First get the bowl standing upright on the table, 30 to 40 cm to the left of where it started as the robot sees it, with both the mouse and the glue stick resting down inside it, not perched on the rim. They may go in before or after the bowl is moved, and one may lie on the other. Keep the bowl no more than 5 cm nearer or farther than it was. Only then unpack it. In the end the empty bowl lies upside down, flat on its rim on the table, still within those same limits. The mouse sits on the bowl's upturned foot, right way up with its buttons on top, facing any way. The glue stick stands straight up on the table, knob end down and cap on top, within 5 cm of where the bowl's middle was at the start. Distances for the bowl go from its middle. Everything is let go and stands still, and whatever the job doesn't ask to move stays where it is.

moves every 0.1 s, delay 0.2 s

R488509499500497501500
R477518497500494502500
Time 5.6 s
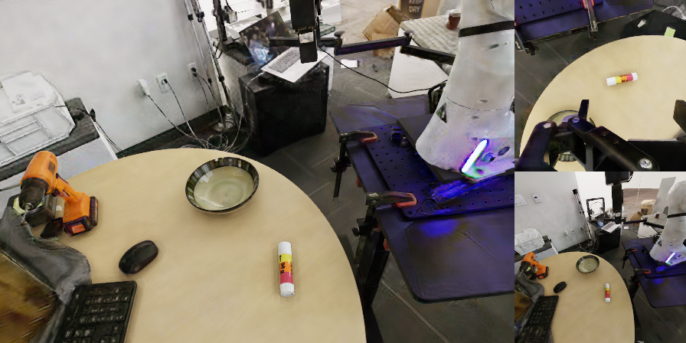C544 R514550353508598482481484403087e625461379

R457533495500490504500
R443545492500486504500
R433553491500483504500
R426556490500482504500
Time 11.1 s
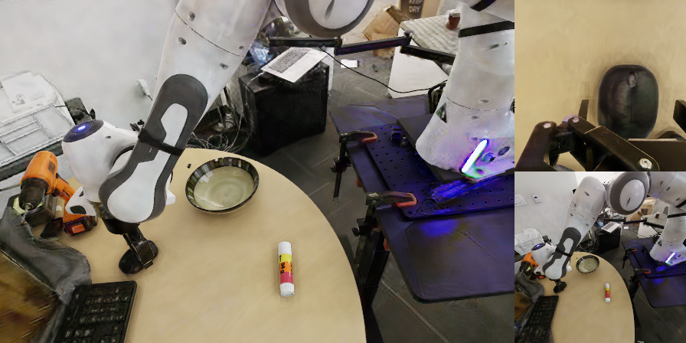C544 R411654338490599489570498428087e515527364

R496501499
R498502499
hold
hold
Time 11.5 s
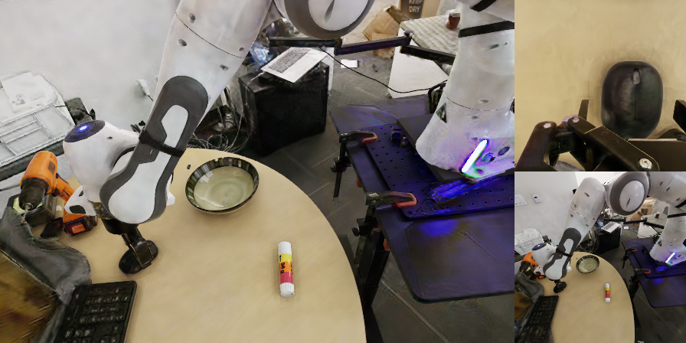C544 R409654338488599489569500428087e515527364

hold
hold
hold
hold
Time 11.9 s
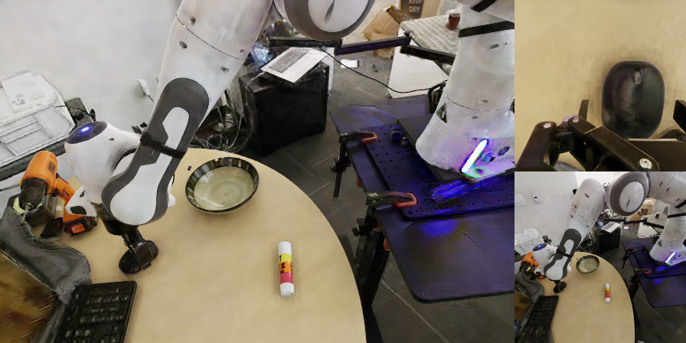C544 R409654338488599488569500428087e515528364

hold
R500499501500500500460
R500499501500500500460
R500499501500500500460
R500499501500500500460
R500499501500500500460
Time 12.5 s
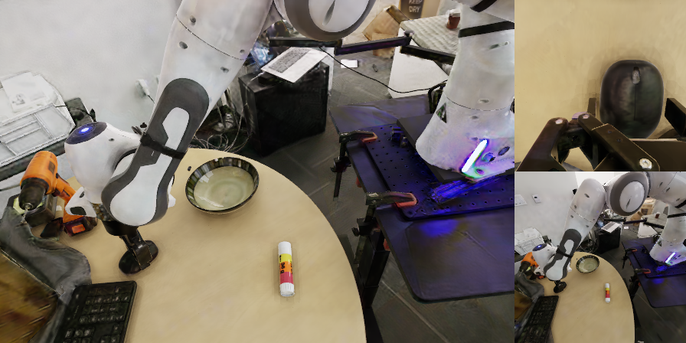C544 R409654338488599488569500428063e515528363

R500499501500500500460
R500499501500500500460
R500499501500500500460
hold
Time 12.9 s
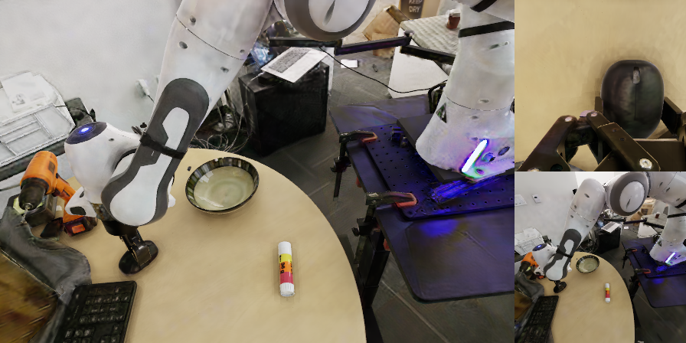C544 R409654338488599488569500428062e515527363

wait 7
R501484500
R501470500
R507447506500503500490
R516430512500505499490
R536432529499513499490
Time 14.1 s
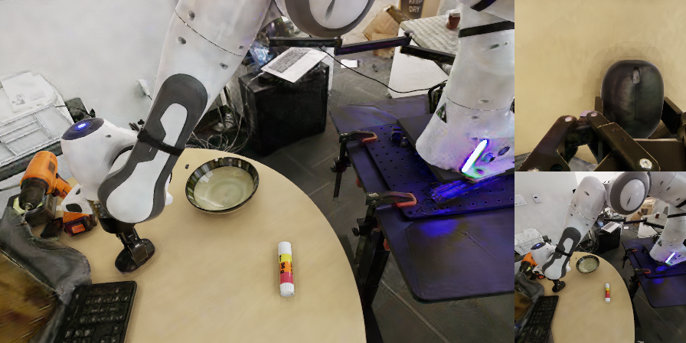C544 R407649338486598488569501427062e517522364

R554440544498520500490
R570460557498526500490
R581476565498529501490
R586489566498530501490
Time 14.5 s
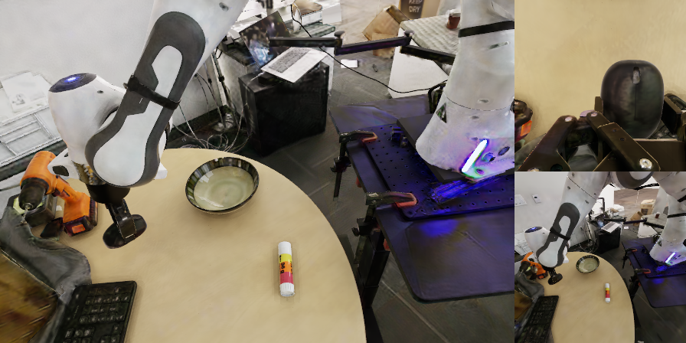C544 R411631348481598490556503417062e521505367

R587495564497531502490
R584500561497531502490
R580502559497531503490
R568502549498526503490
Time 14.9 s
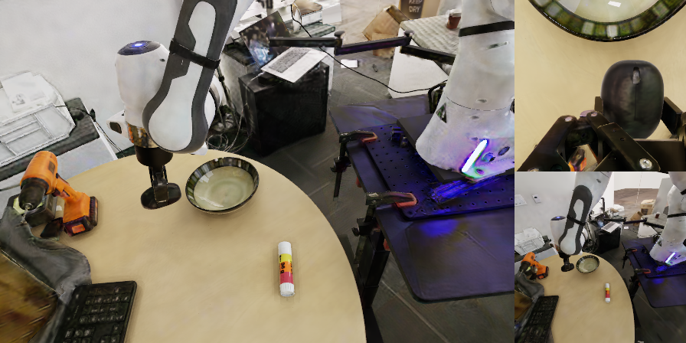C544 R431630369476597495527502404062e529490372

R558501540498522502490
R538498521498514501490
R522495506498508501490
R511493497498504501490
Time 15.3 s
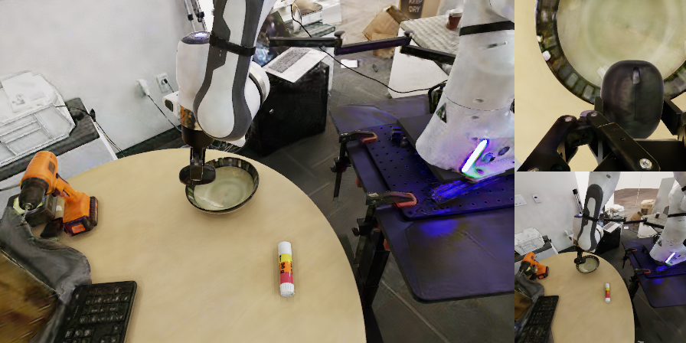C544 R448633385473596501503502400062e533485376

R506493493
R505494493
R505496495
R504497496
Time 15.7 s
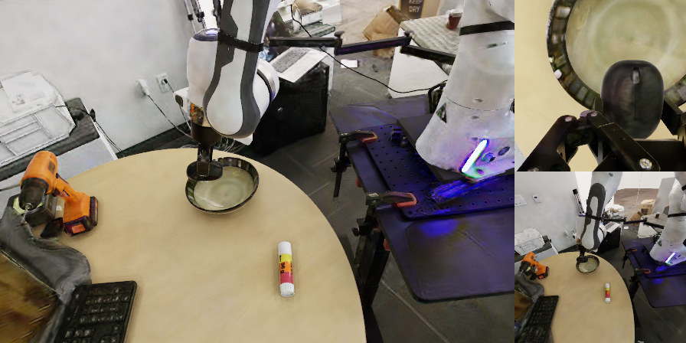C544 R450632385472596501500501400062e535483377

R503498498
R501499500
hold
hold
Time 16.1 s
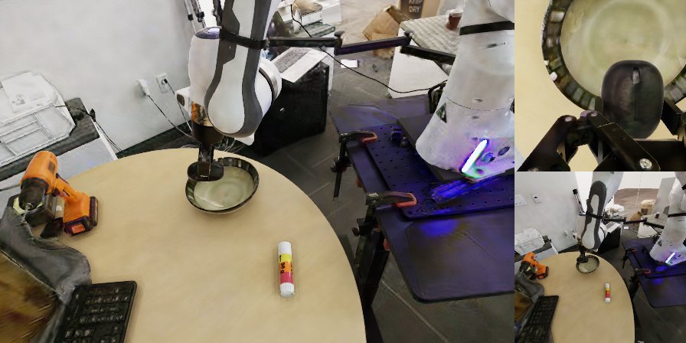C544 R451631384472596500500500400062e535482377

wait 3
R503513499
R507525498
R509535498
R508540499
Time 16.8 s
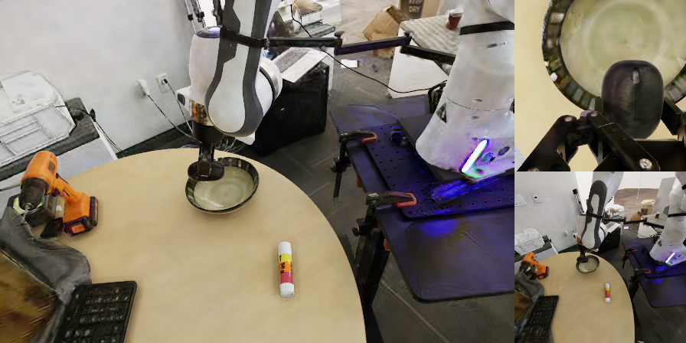C544 R452632384472596500499500400062e534483377

R505539500
R502534501
R498528501
R494523501
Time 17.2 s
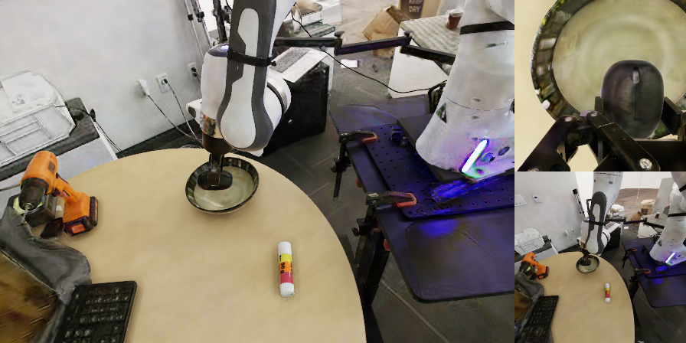C544 R456642383473596500498500400062e531488379

R491520501
R490518502
R491517502
R492518502
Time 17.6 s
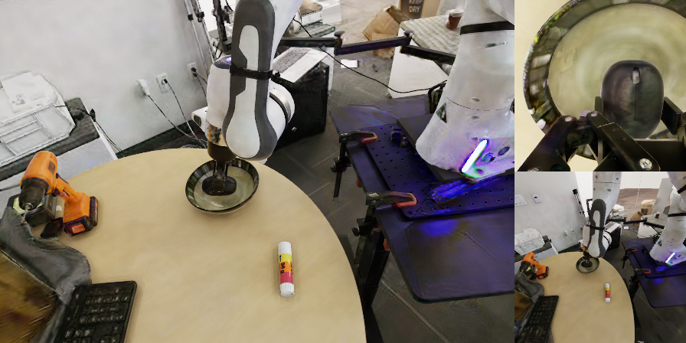C544 R456646383473596500498500400062e528491380

R492518501
R492517501
R492514501
R492511501
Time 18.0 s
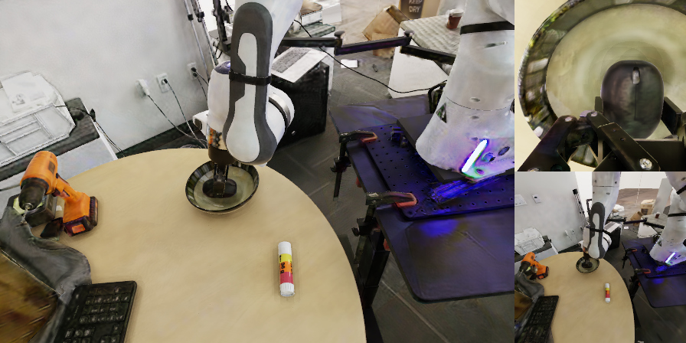C544 R456648383473596501498500400062e527493380

R492509501
R492508501
R494508501
R496506501
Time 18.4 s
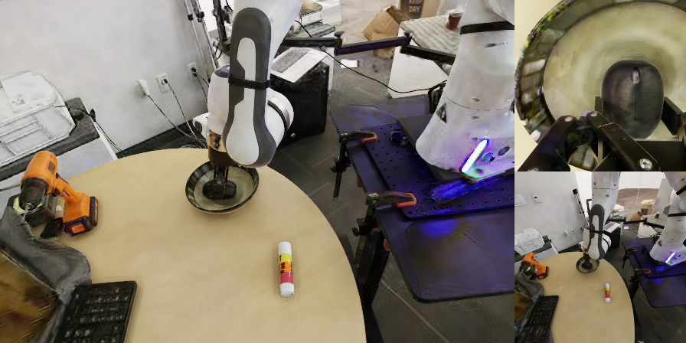C544 R455650383472596500499500400062e526495381

R498504501
hold
hold
hold
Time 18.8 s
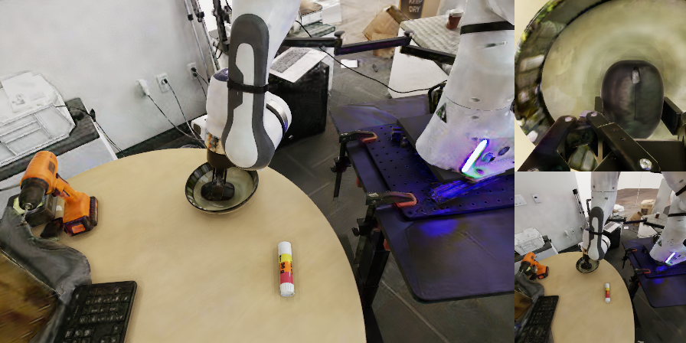C544 R454651383472596501500500400062e525496381

R500501500500499500518
R500501500500499500518
R500501500500500500518
R501500500500500500511
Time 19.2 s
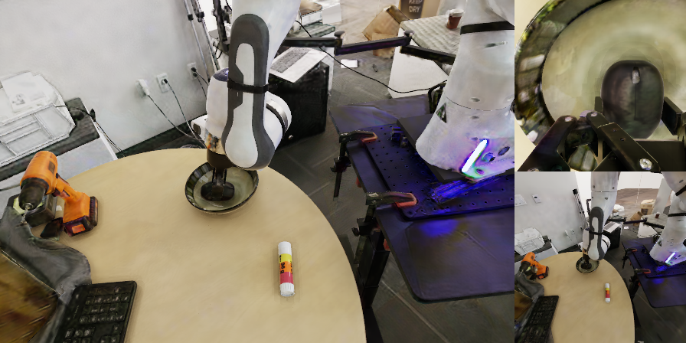C544 R454651383472596500500501400069e525496381

hold
R501498500
R501498500
R501498500
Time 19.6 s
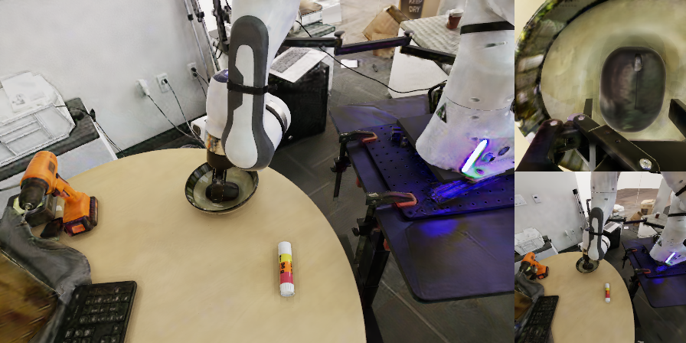C544 R454651383472596500500501400080e525497381

R501498500
R502498500
R502498500
R502498500
R502498500
R502498500
R502498500
R502498500
R502498500
R502498500
R502498500
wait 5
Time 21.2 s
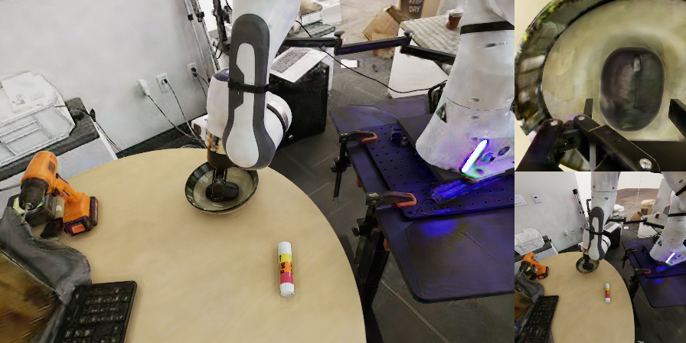C544 R454651383472596500500501400080e526496381

hold
R499487500
R499474500
R503453495500497499500
R509436490501493498500
R526441470503479496500
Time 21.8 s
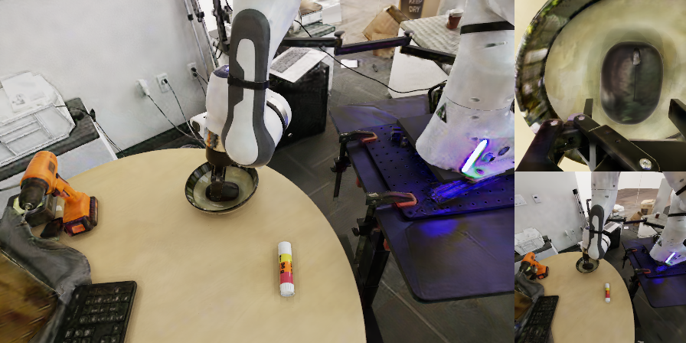C544 R453644383470595500502501400080e530490380

R541451452506465495500
R553467439508456493500
R559478433509451493500
R559486432510449492500
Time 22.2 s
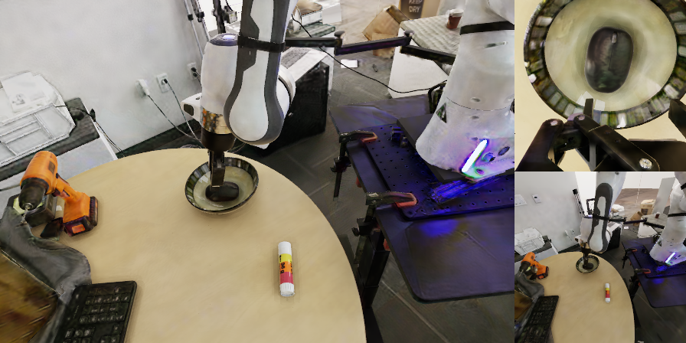C544 R460631373472596496529505404080e538480377

R557490433510448492500
R555495435510448491490
R553499436510449490490
R550503439510450489487
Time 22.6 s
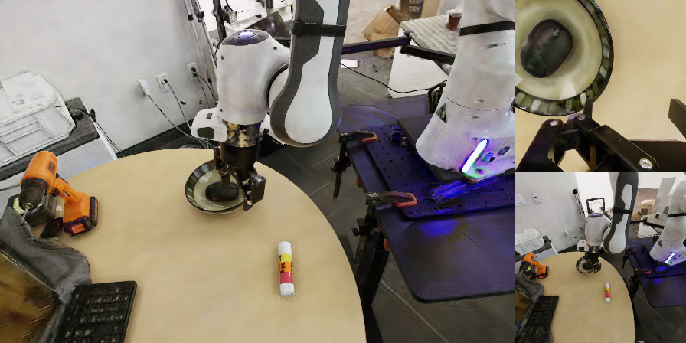C544 R479628348484598493579509439073e546473369

R547506440510451489494
R539507449509458490492
R531507458508465492500
R515504475506478495500
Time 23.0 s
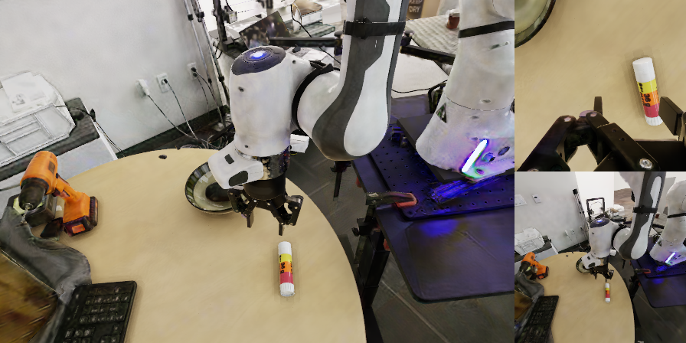C544 R493630332495600495598504480062e550471364

R502502489504488497500
R494501498503495498500
R492501501502498499500
R492501501
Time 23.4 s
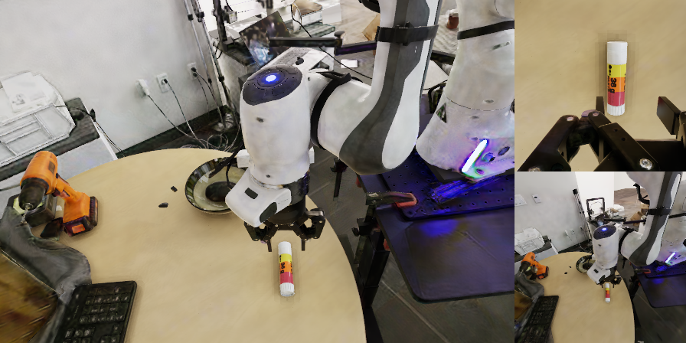C544 R499631325500600498600500498060e551471360

R492501501
R493501501
R494502501
R497503500
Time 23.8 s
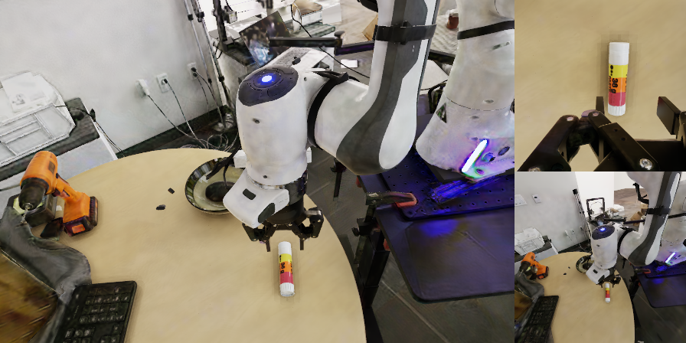C544 R498630326500600499600500499060e551471360

R499504499
R501503499
R501502498
hold
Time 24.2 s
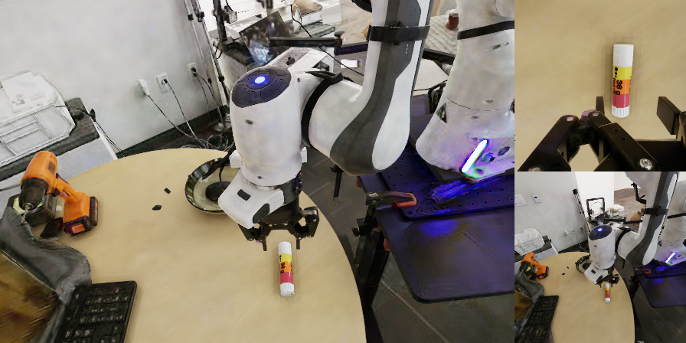C544 R497631326500600500600500499060e550471360

hold
hold
hold
hold
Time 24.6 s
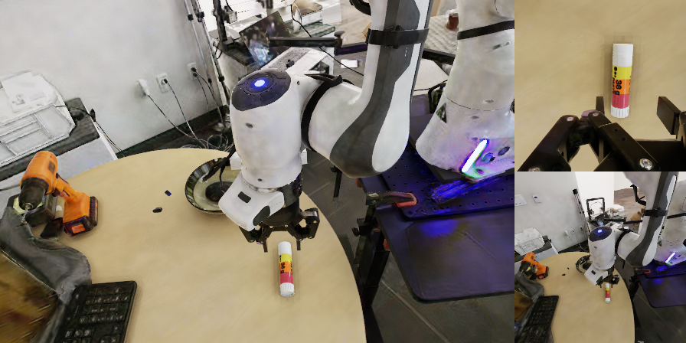C544 R497631326501600500600499499060e550472360

hold
R501513500
R502527500
R502539498
R501544497
